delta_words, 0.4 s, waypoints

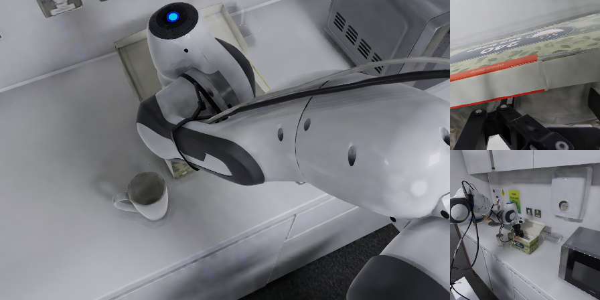R -61 715 479, 3 99 17, -97 7 -23, 83. Camera 785, 0 86 50, 100 0 0

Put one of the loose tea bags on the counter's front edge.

R right 3 down 1 near 2 tipaway 0 close 53
